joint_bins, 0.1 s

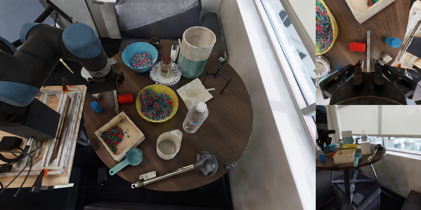R joints -196 -81 126 -130 -80 64, 456 51 78, -3 19 -98, -99 -16 0, 33. Camera 628 -313 607, 3 45 -89, 100 -6 0

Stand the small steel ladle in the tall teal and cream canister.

128 132 130 122 128 128 99
